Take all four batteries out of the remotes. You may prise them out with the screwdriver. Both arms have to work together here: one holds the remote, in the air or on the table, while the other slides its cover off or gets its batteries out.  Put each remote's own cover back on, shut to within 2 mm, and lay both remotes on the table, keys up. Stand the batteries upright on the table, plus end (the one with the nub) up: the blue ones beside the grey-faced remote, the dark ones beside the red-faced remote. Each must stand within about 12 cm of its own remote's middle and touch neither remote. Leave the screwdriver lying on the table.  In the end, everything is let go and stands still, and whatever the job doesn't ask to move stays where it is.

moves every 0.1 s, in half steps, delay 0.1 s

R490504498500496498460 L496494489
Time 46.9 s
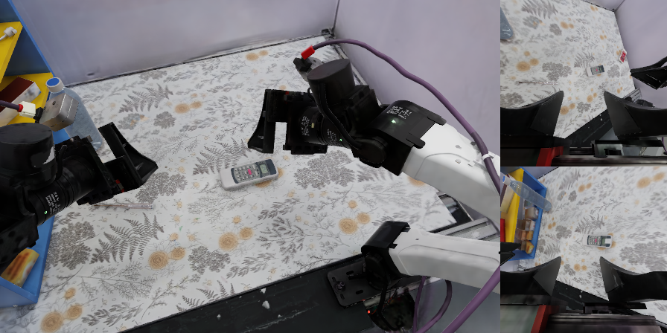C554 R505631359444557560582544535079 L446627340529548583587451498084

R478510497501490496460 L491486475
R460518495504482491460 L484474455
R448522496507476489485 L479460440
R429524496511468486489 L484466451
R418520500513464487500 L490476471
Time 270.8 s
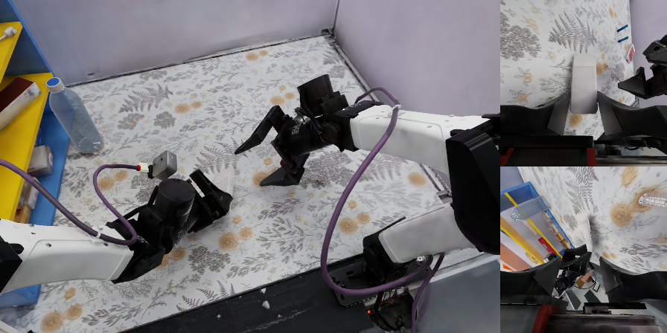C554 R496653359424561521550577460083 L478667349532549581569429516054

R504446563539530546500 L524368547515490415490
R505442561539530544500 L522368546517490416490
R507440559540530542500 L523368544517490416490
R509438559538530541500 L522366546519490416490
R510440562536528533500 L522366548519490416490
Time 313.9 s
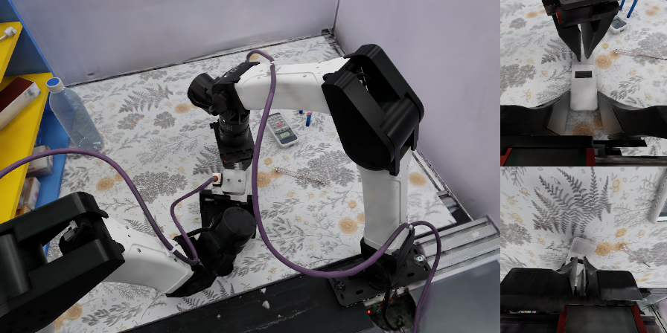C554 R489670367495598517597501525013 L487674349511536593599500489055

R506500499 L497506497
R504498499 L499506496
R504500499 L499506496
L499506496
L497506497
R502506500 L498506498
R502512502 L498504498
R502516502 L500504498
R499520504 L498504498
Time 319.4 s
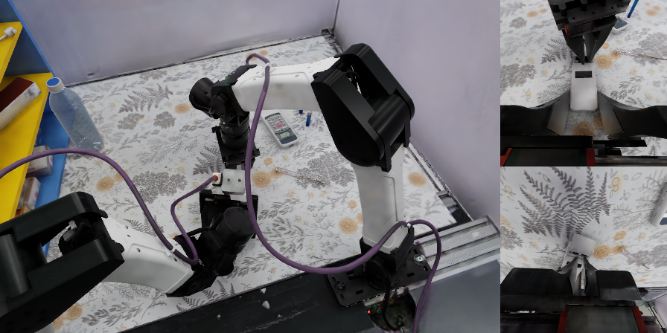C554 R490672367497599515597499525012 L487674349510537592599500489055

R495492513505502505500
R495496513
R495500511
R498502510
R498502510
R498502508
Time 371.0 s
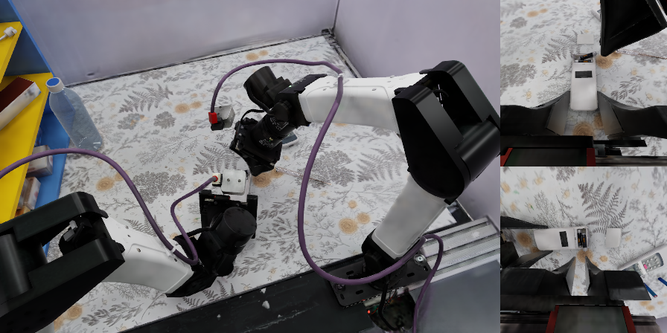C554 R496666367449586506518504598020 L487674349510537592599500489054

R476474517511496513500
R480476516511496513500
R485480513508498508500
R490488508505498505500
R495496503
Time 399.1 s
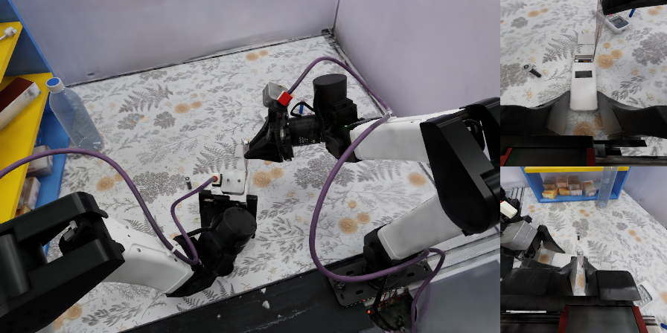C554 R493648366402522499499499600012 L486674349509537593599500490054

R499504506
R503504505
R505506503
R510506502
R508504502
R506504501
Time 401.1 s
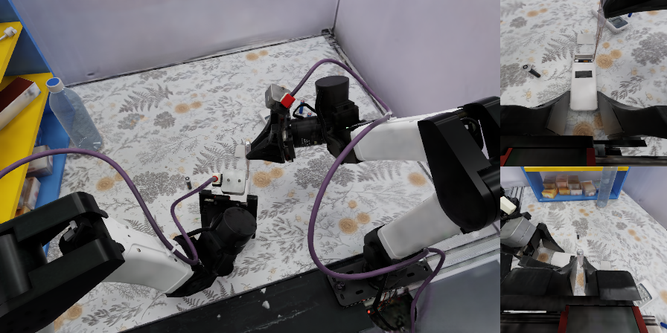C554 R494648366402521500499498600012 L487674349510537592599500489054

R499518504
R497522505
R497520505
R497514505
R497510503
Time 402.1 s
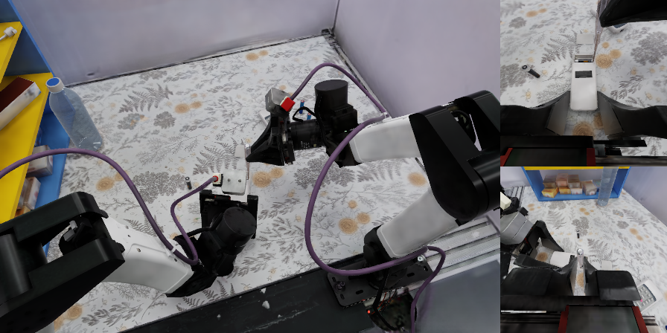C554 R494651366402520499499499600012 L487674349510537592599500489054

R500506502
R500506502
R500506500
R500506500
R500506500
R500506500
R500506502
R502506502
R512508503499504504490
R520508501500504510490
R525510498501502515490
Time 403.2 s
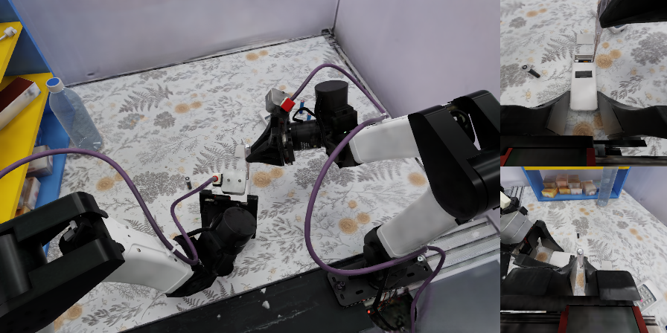C554 R494651365402519499499497600012 L487674349510537592599500489055

R527508498499502514490
R524508501495502511490
R524510501494504509490
R528510504492504508490
R526510504490506506490
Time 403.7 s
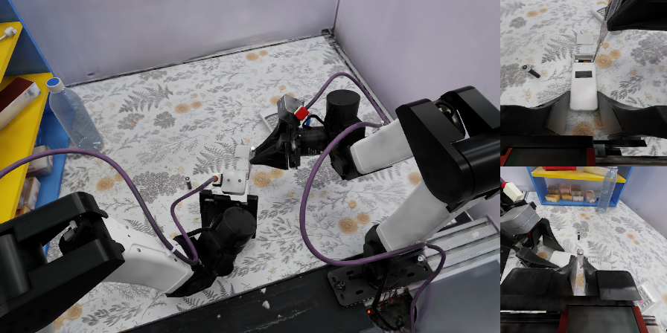C554 R496651364401510498497493600012 L487674349510537592599500489055

R526512504490506506490
R528512504490506506490
R526512504489506504490
R523512505487506501490
R519510506488506499490
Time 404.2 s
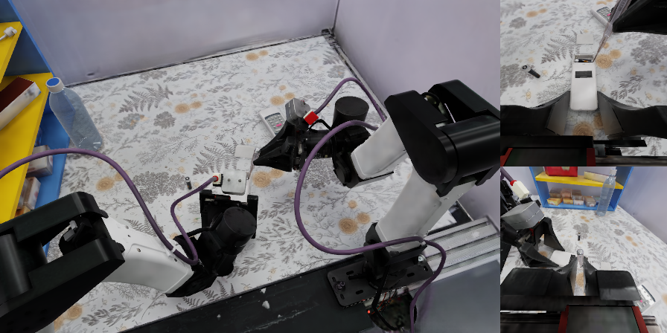C554 R498651364400505498498491600012 L487674349510537592599500489055

R517510506486506499490
R517510506486506499490
R517510506486506499490
R517510506486506499490
R517510506486506499490
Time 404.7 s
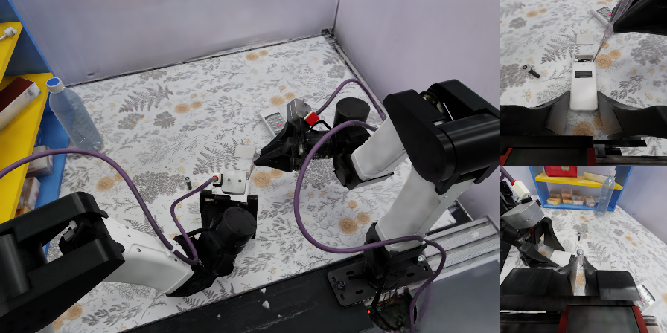C554 R498651364400505498498491600012 L487674349510537592599500489055

R517510506486506499490
R517510506486504497490
R517510506486504497490
R517510506486504497490
R517510506486504497490
R521512505488506499490
R528514504487506501490
R530514505487508503490
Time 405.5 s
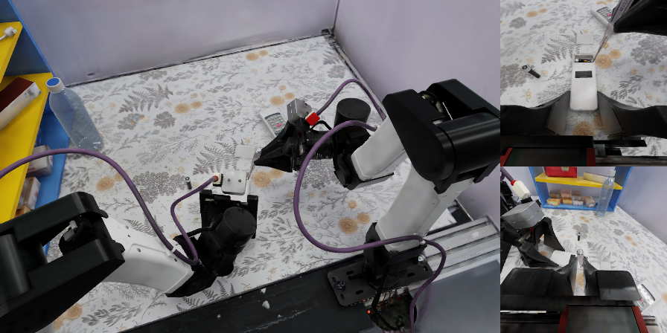C554 R498651364400504499498491600012 L487674349511537592599500489055

R526512504487506501490
R521512505486506499490
R519512504486506499490
R517512506486504499490
R517512506486504499490
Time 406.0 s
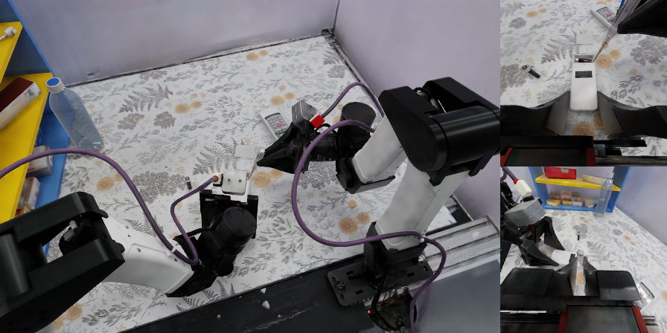C554 R500651364400503500499491600012 L487674349511537592599500488054

R517512506486504499490
R517512506486504497490
R515512506486504497490
R515512506486504497490
R515512506486504497490
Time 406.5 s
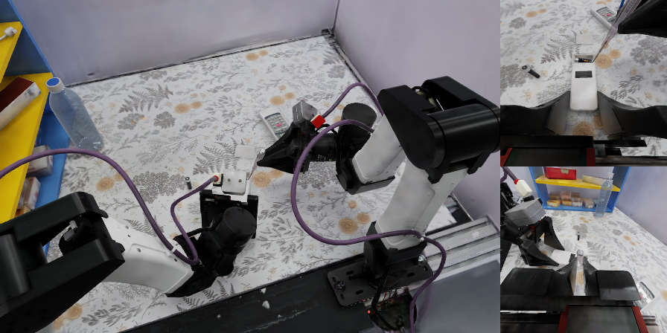C554 R500652364400503499499491600012 L487674349511537592599500488054

R515512506486504497490
R515512506486504497490
R515512506486504497490
R521494505486504497490
R528478504486504497490
R533462501486504497490
R533450501490502500490 L496502501
R525456499 L491502502
R513468497496494501490 L489500502
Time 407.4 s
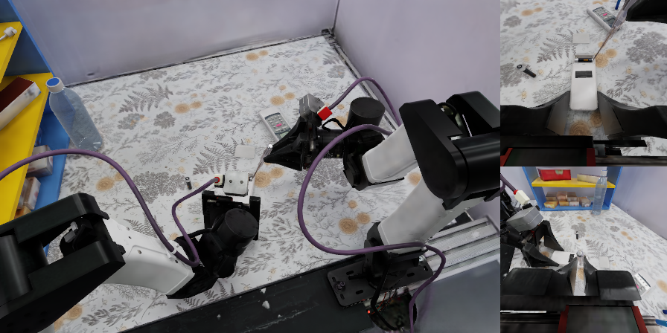C554 R504648365400505506506496600012 L489674348513537592599498487055

R506476493498490502490 L489500502
R501472494502488502490 L489502502
R501466496509488504490 L489502502
R500462498511488505490 L489502502
R500462500513488505490 L491502502
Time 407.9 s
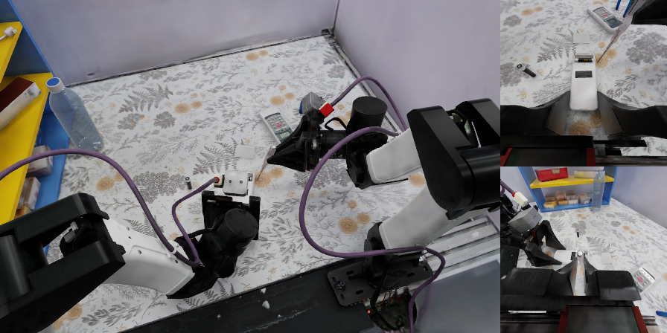C554 R505649365400506507507502600012 L489674348513537592599498487055

R498472498509488504490 L491502502
R498486491503490503490 L491502502
R498498491500494502490 L491502502
R499500494 L494502501
L494500501
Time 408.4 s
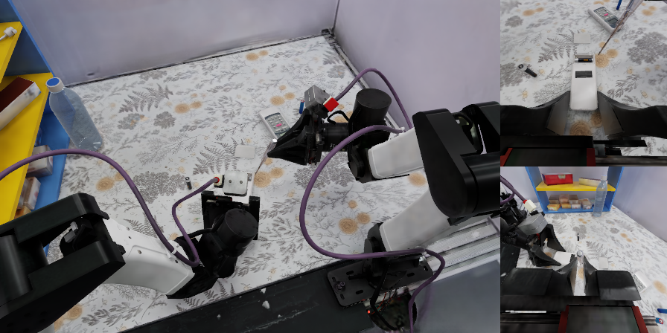C554 R505644365400504502501496600012 L488674348512537592599499488055

R500504500 L496500501
R500506500 L496500501
R500508500
R500506500
R500506500
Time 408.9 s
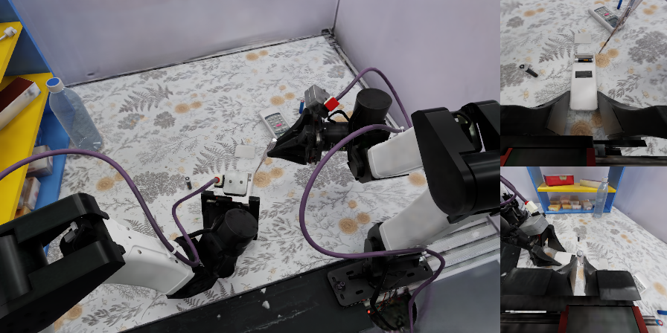C554 R505644365400503501501497600012 L488674348512537592599500488055

R500504498
R500504498
R500504498
R498504498497502495490
R496502499498502491490
R494500501499502487490
R491496504501502486490
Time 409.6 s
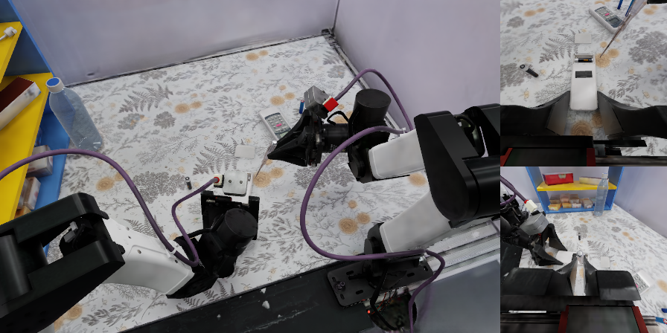C554 R505645364400507503503499600012 L488674348511537592599500488055

R488494509502500484490
R488498508502500484490
R488498508500500482490
R487496505501502480490
R484492507502502474490
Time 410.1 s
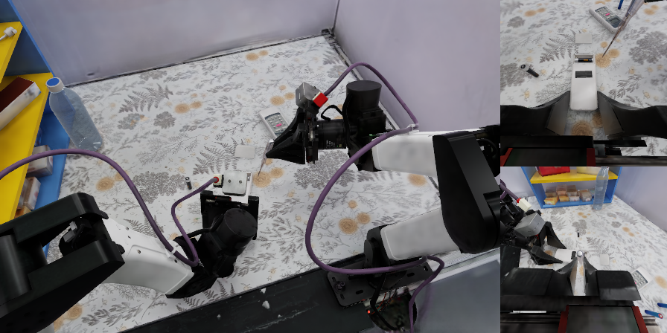C554 R503645365402517504505501600012 L488674348511537592599500488055

R482490506502502472490
R482490508502502466490
R482492506501504461490
R480492506500504455490
R478492505499506451490
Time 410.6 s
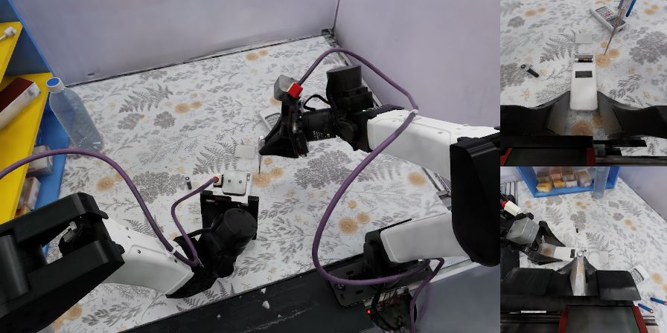C554 R499644366406535505506501600012 L488674348511537592599500488054

R480494508498506446490
R482500508496508444490
R490506508495510439490
R494508507495510439490
R500506508495510439490
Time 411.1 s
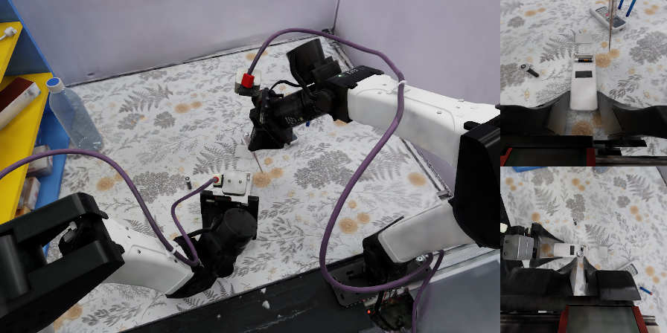C554 R494643367422563506508501600012 L488674348511537592599500488054

R502506509495510439490
R508508508495512441490
R513510507493512441490
R531522507491514442490
R545530508488516444490
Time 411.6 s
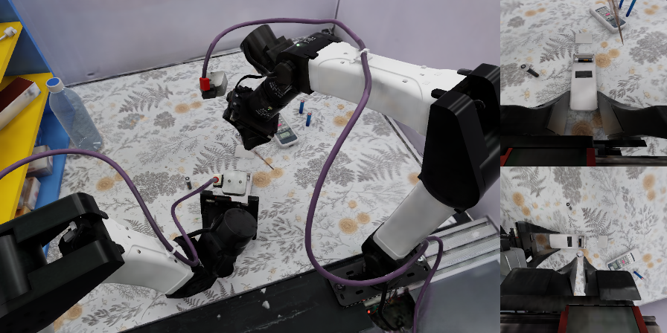C554 R493645369449586506513501599012 L488674348511537592599500488054

R560540506488516444490
R567542505488516444490
R566542509490516446490
R563540510490514446490
R565538511490514446490
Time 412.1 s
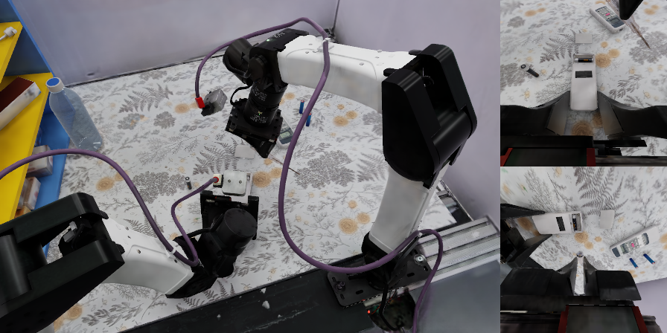C554 R503656369481598500522504598012 L488674348511537592599500488054

R565536513492514447490
R567534511490516444490
R567532511490516444490
R553536512493514457490
R543538510496510470490
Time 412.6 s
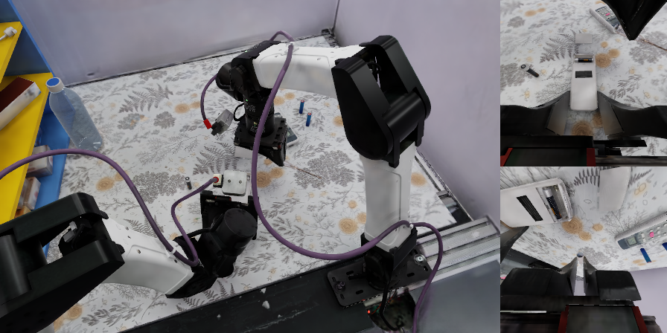C554 R513667371512599493530503595012 L488674348511537592599500488054

R531532507500506482490
R523530505501504486490
R522532503499504487490
R518528502498504489490
R514524501500504492490
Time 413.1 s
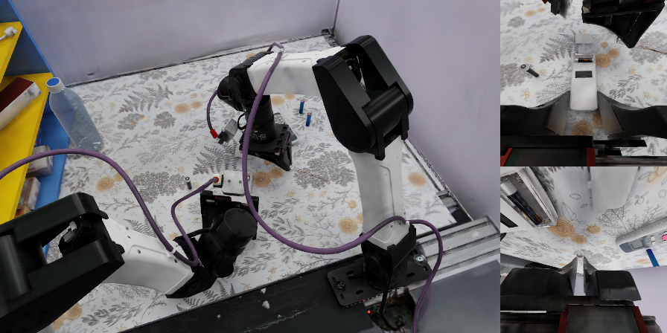C554 R516672372519598492532501595012 L488674348511537592599500488054

R513522499499502494490
R511522498
R511524498
R511524498499502494490
R511518498
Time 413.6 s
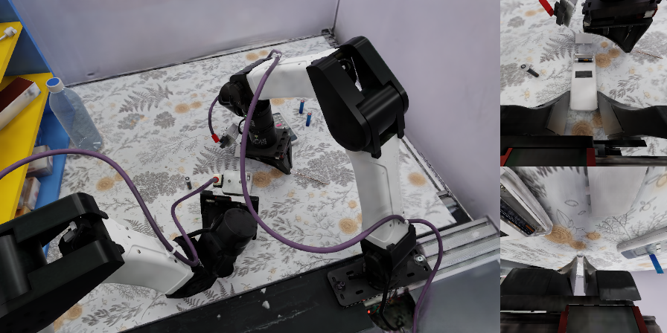C554 R516676372519598493532501595012 L488674348511537592599500488054

R511512498
R508510500
R506508499
R506508499
R504506499
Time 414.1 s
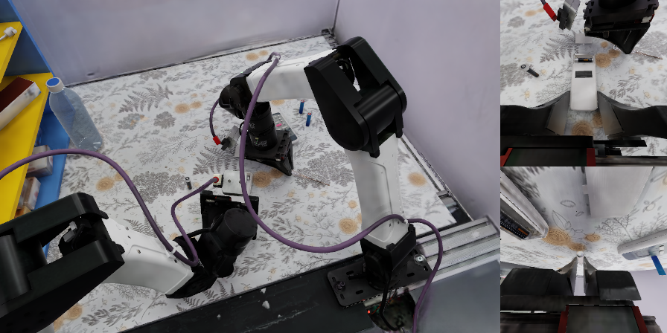C554 R517677372521597493533500594012 L488674348511537592599500488054

R502504498
hold
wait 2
R498500498498500502536
R498500498498500502536
R498500498498500502532
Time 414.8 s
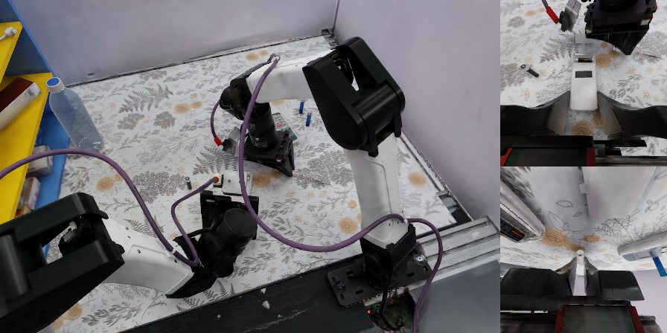C554 R518678373521597493533500594044 L488674348511537592599500488054

R501496496
R501494496
R500494498
R500494498
R500494498
R502494498
R502494498
R500494498
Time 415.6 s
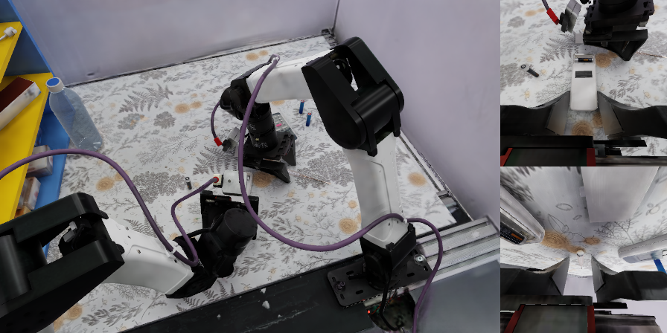C554 R518678372521597492534501594047 L488674348511537592599500488054

R500494500
R500496502
R498496502
R497496503
R497496503
R497496503
R497498503
R497498503
R497498503
R497488503
R497480503
R497468503
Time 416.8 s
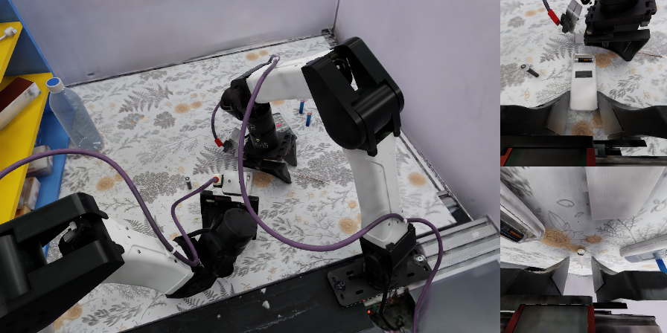C554 R518678372522597491534501594047 L488674348511537592599500488054

R497454503
R491440504
R485430501
R460442495503490503500
R436456485501482504500
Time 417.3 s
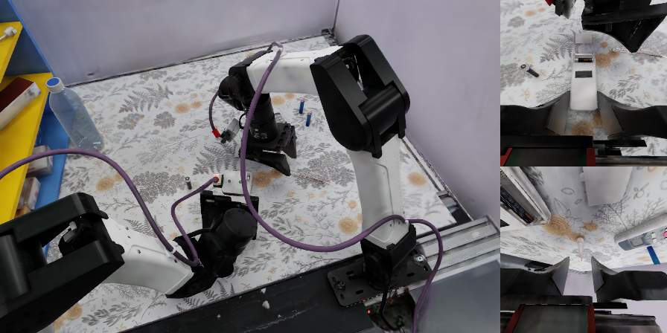C554 R516669373521598493533500594047 L488674348511537592599500488054

R423472476501478506500
R410486473501474506473
R411500476499476504473
R414510480497478503480
R438518486496484499500
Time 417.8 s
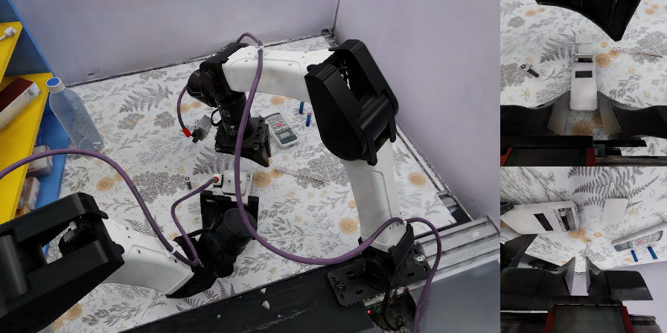C554 R498663370515599499517499599020 L488674348511537592599500488054

R448518486496486499500
R456516488496488499500
R455514490498488500500
R457516490498488500500
R464516488498488500500
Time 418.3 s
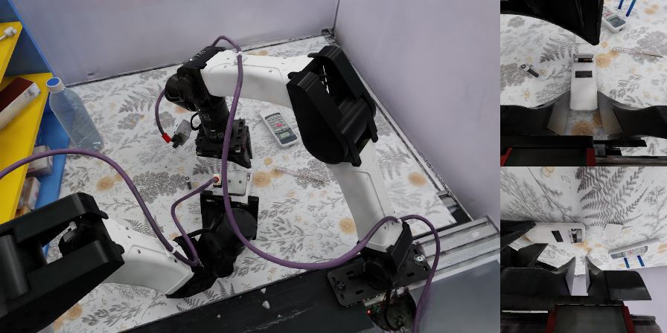C554 R492663369514599500511499599020 L488674348511537592599500488054

R470516489496490499500
R471516491498492498500
R471516493498492498500
R471518491498492498500
R475518492498492498500
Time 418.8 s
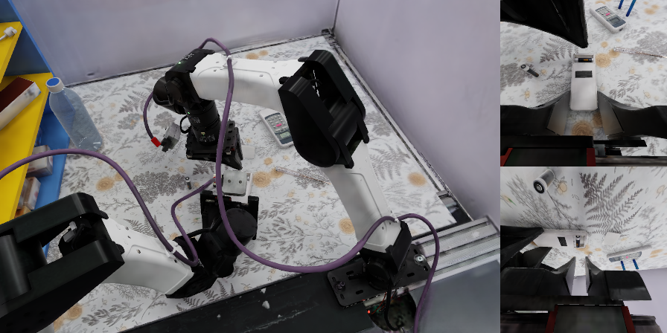C554 R487663368513599500507499600020 L488674348511537592599500488054

R481518492498494498500
R485516493
R491516496
R491516496
R491516496
R489516495
R493516496
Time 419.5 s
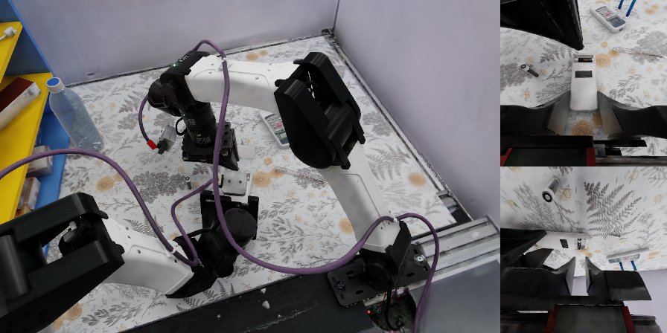C554 R485665367513599500505499600020 L488674348511537592599500488054

R495510497
R496504499
hold
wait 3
R508510502500508492500
R516518500498516483500
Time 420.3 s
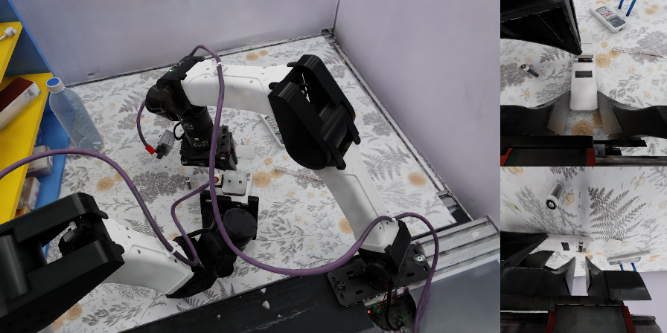C554 R485666367514599500504500600020 L488674348511537592599500488054

R519518498498516483500
R522522495497514485500
R522520495500510490500
R519518498502508492500
R519518498502506492500
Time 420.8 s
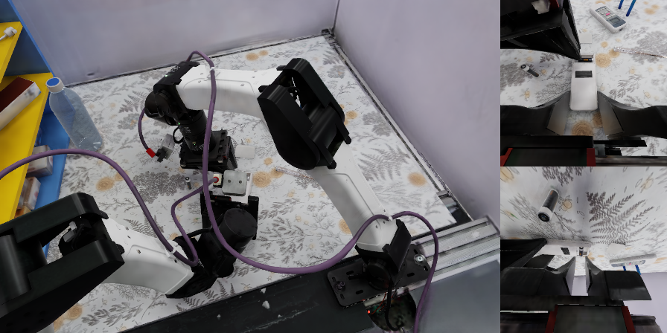C554 R485669367518598497508501600020 L488674348511537592599500488054

R519522498502506492500
R519526498502506492500
R519530498502506492500
R519534498502506492500
R519530498502504492500
